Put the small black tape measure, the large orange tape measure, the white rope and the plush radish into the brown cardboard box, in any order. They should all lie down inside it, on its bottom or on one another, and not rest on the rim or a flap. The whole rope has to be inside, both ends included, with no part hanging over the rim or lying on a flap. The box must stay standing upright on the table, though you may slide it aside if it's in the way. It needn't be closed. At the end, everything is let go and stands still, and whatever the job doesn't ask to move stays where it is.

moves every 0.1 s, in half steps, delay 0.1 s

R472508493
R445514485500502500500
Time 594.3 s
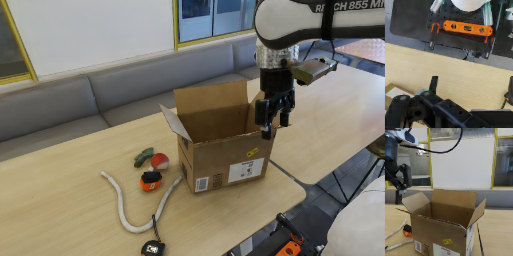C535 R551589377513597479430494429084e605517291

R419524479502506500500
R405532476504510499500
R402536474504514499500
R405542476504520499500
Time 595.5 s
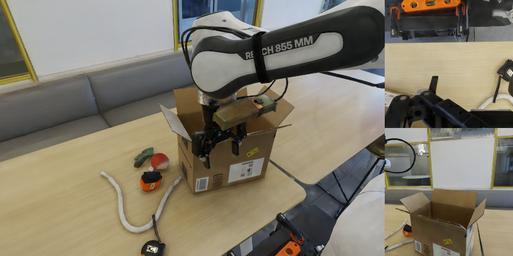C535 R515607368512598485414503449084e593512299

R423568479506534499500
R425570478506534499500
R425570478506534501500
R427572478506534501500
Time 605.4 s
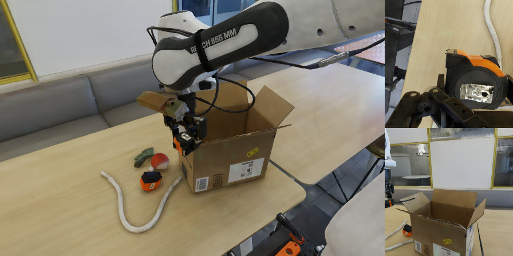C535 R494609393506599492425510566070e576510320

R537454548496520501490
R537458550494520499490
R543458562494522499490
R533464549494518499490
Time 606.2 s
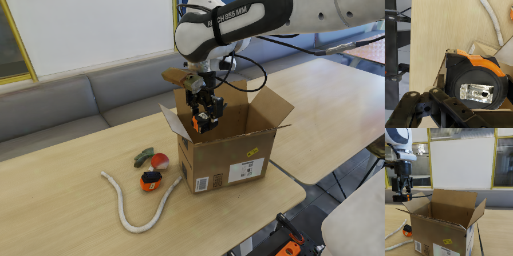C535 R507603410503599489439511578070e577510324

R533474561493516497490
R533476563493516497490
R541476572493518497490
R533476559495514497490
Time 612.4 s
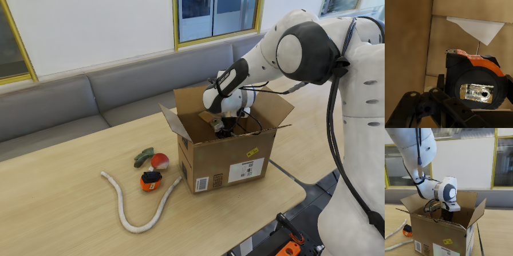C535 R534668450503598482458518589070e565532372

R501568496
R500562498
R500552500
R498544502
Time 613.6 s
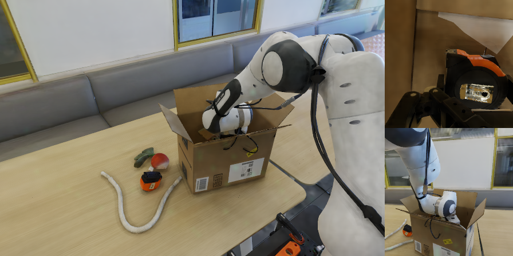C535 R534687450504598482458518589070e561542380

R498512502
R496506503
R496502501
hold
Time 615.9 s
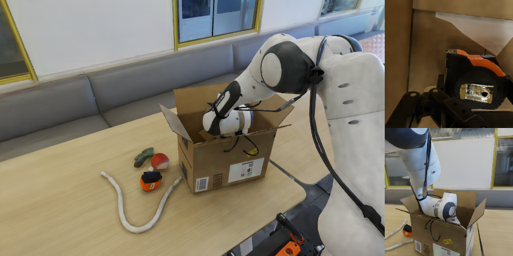C535 R534689450502599483458516589070e561542380

hold
R500500500500502500514
R500500500500502500514
R500500502500500500514
R500502500500500500508
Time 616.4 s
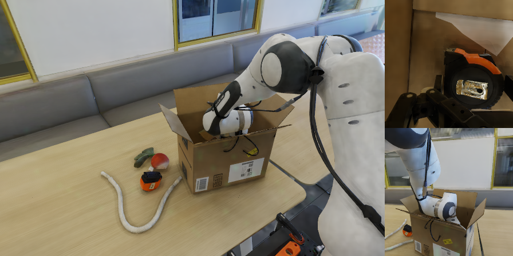C535 R534689450502599483458516589079e561542380

hold
R502506498
R502504500
R500504500
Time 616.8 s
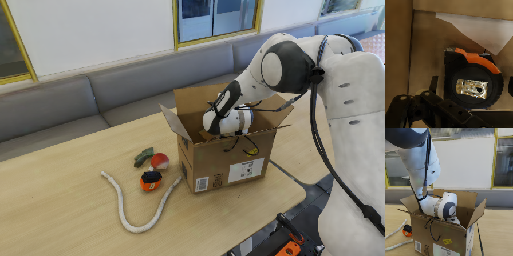C535 R534689450502599483458516589084e561542380

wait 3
R500472502
R500440502
R498394498500494500500
R497356492500490500500
R493334485500482500500
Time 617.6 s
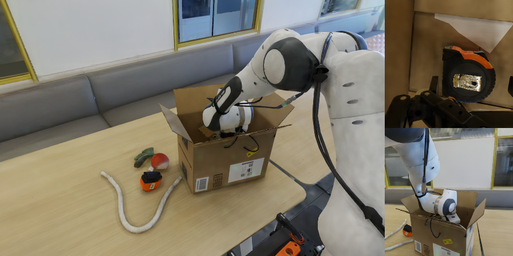C535 R533682451501599484457515589084e562538377

R492326477502474498500
R489328471504466497500
R491334469505460495500
R488344468509454492500
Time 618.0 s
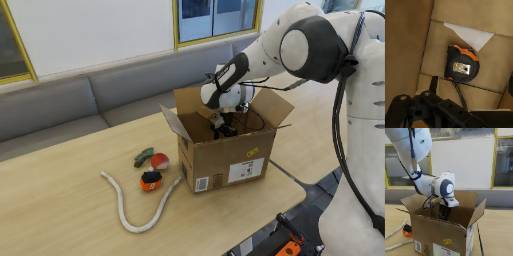C535 R529658451501599486447512584084e565527366

R485350470509450492500
R476360470510448490500
R473366472510446488500
R463374474512446486500
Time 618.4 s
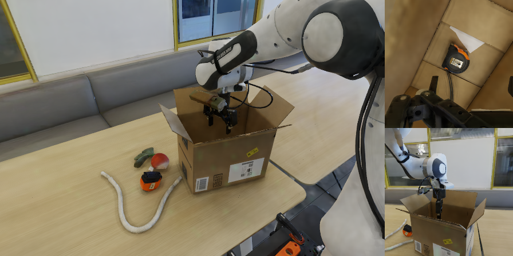C535 R525638448504600492431509572084e567520355

R455378475512446486500
R443384477511446484500
R434390481511448482500
R420402483509448482500
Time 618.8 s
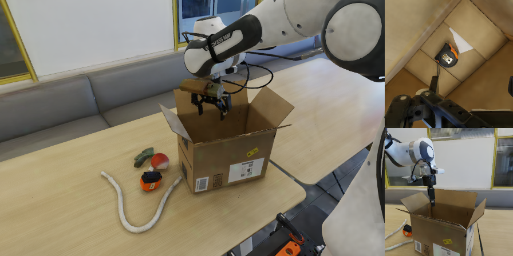C535 R514618443510600501413508548084e569515345

R410410487509448480500
R412428493507452481500
R416444496507456481500
R426458505505462483500
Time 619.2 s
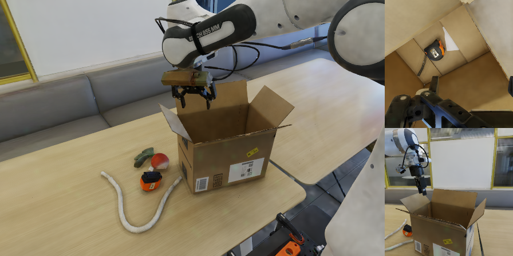C535 R500605437515599508404512525084e566515342

R424472509505464483500
R419480512505464481500
R419484512503466481500
R413492511503466481500
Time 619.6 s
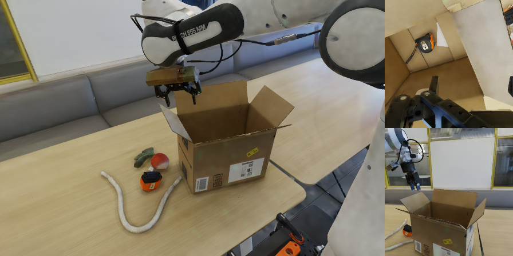C535 R488601434518597514402517507084e562516343

R409498514503466481500
R413504515503468483500
R412514517503468481500
R414524519503466481500
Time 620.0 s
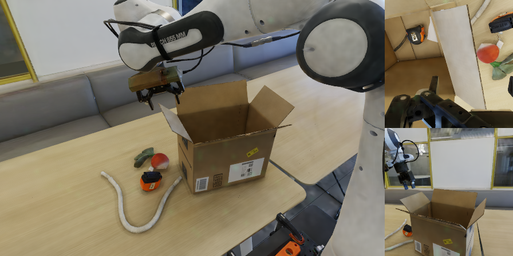C535 R474601432521596518403523490084e555520347

R416528521503468481500
R421542522503468481500
R425552525503468481500
R431554526503468481500
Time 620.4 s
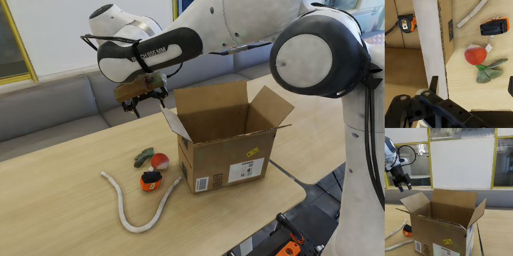C535 R462607431524595522408529474084e546526351

R438564531503468479500
R445570532503468479500
R449574535503470479500
R460580537503472481500
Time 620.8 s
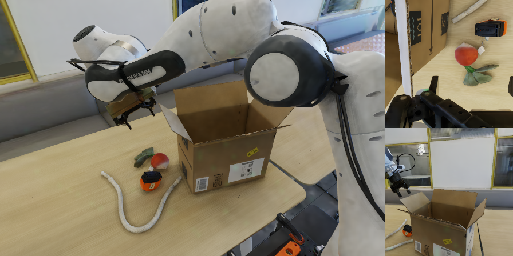C535 R454618431528593526417536459084e538534355

R467582542503472483500
R471586546503474483500
R475562543506480489500
R480564546507482491500
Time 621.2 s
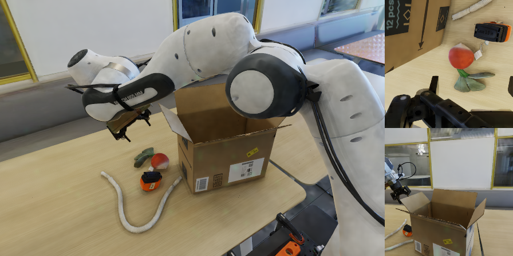C535 R450631433532591528426542448084e532541358

R486568549507482491500
R491578552506480489500
R492562546507484491500
R496566549507486493500
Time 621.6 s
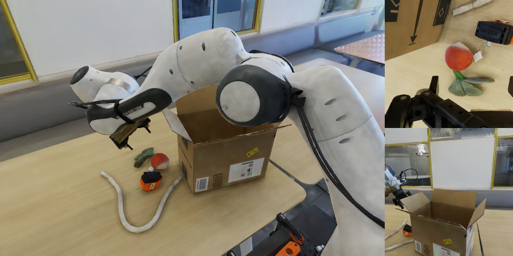C535 R450642436533589530432545442084e529547360

R499566551507488495500
R503566552507488495500
R502562548505490495500
R504554544506492497500
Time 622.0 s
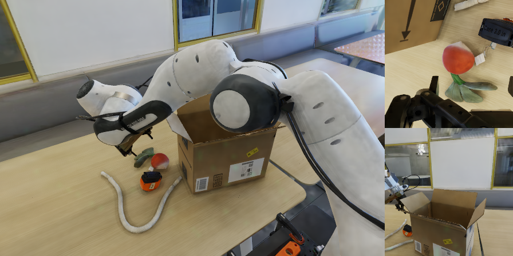C535 R451652439534588532436547439084e527552363

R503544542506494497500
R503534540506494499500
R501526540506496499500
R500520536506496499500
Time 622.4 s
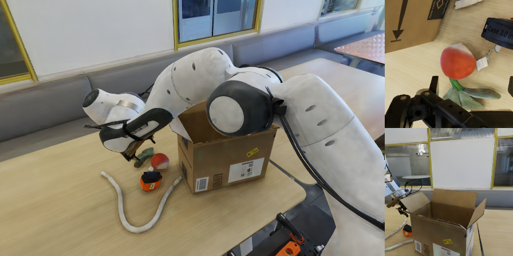C535 R452659441534588532438547438084e527555364

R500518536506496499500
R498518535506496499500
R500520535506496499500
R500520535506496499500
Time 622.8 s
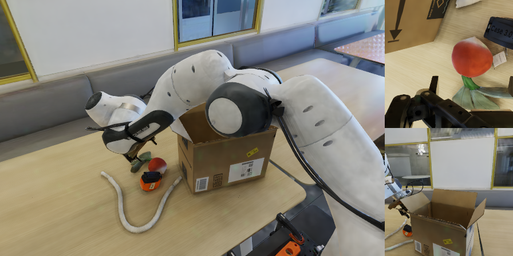C535 R453662443534588532438547437084e526556365

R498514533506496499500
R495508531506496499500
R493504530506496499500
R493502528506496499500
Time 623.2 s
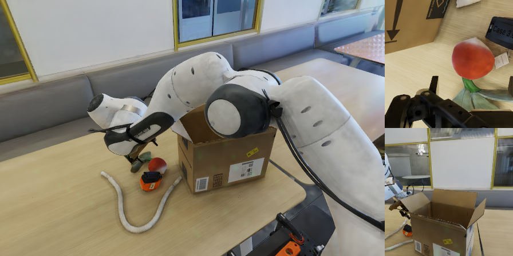C535 R454664443535588532438547437084e526557365

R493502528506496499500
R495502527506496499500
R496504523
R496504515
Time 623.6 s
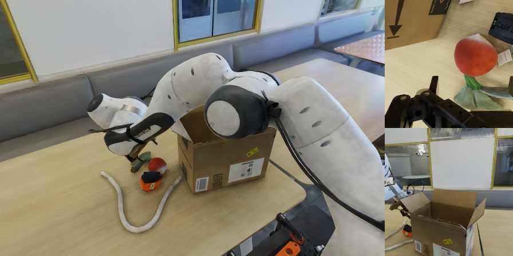C535 R454663445535587534439549437084e526558366

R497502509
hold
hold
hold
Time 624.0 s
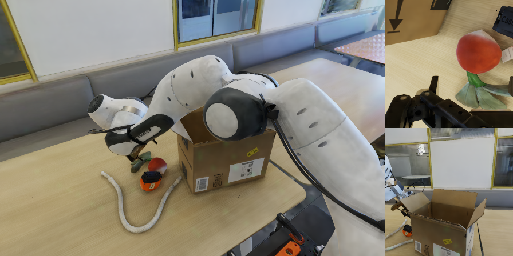C535 R453664447534587535439549438084e526560366

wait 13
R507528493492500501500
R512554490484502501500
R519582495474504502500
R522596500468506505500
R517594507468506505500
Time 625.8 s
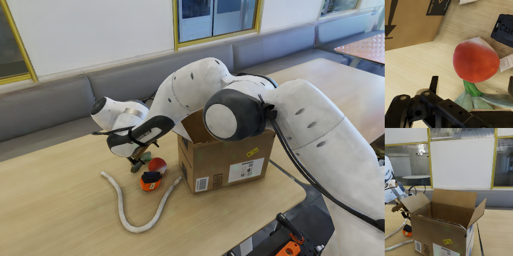C535 R456670446536588530440546435084e526561368

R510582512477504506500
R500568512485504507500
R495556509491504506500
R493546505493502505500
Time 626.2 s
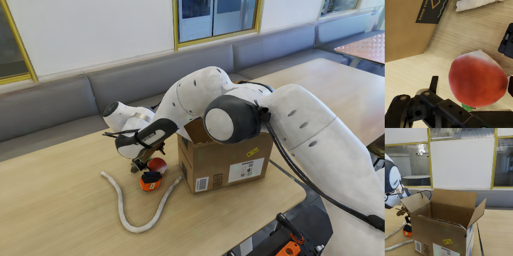C535 R461681447536591521439540431084e527568372

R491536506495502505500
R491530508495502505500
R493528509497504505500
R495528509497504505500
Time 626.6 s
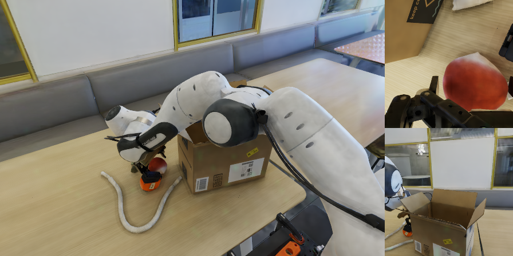C535 R461685447536591521439539431084e527570373

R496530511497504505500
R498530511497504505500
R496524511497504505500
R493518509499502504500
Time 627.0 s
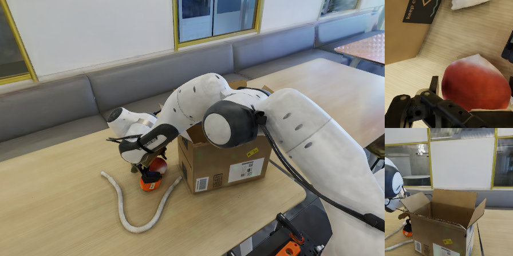C535 R462687447535591520439539431084e527571374

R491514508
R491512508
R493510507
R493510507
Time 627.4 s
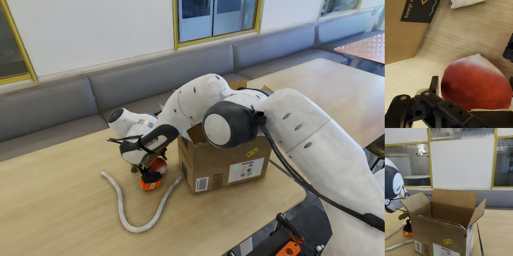C535 R462688448535592520439538431084e527572374

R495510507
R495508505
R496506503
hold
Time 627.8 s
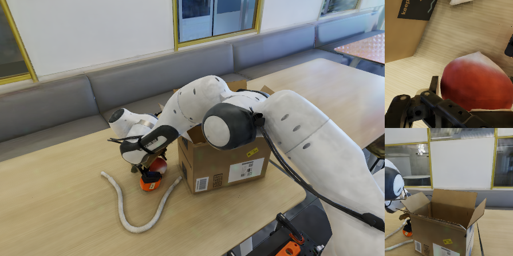C535 R461689449534592519438537431084e527573374

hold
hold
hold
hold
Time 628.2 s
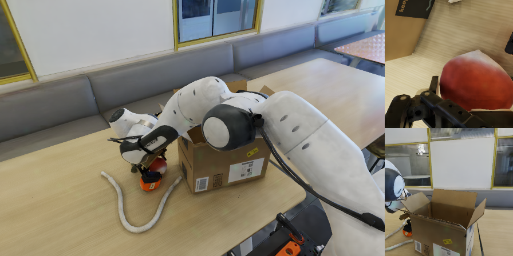C535 R461690449534592519438537431084e527574374

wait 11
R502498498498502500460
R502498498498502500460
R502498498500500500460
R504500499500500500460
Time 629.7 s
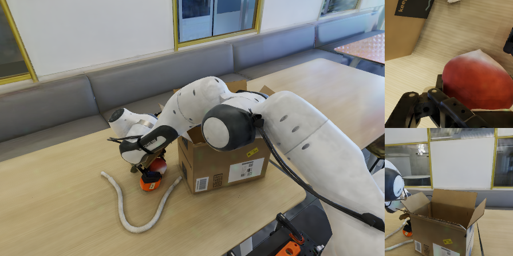C535 R461689449533592519438537431071e527574374

R504502497500500498460
R504502497500500498460
R504502497500500498460
R504502497
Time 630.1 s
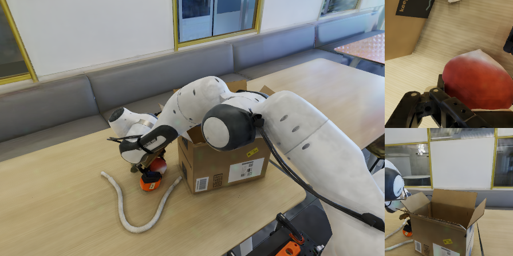C535 R461689449534592519438537431070e527574374

R504502497
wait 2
R491470493500502500490
R478440488
R462396478503510504490
R447358473505516505490
R440334470508528511490
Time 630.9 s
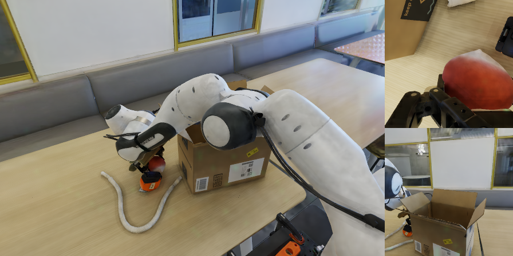C535 R459683447534592518437537432070e526571372

R438328470508538513490
R447338477509546517490
R456350483509550519490
R468366491510554521490
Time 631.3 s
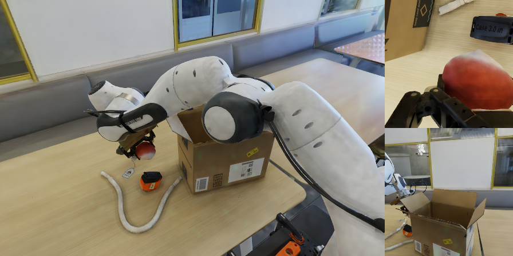C535 R450659442532593516424536445070e525562368

R475374496510556521490
R484378501510556521490
R488378502508556521490
R499378504508556521490
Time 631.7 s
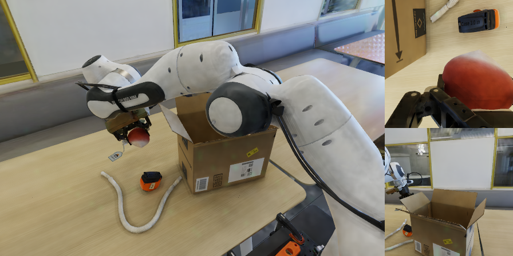C535 R447641440527595512410530468070e527556366

R507376505506556521490
R519376507504556522490
R528378509504556522490
R542384509501558520490
